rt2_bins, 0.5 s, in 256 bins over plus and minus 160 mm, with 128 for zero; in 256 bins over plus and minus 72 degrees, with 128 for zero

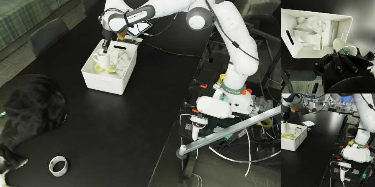R 771 118 287, 21 16 -97, -27 96 10, 6. Camera 77 1009 1126, 30 -60 -75, -89 -45 0

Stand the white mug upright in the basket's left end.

0 128 128 128 128 128 128 255
